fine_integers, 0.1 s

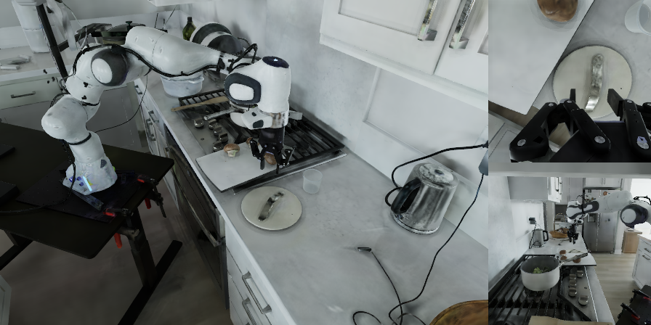R 745 8 132, 1 -2 -100, 99 -15 2, 48. Camera 905 -755 744, -25 76 -61, 95 31 0
74507,812,13218,23632,20331,-79,4836

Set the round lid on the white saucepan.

75825,-1009,12628,24663,19573,51,4748
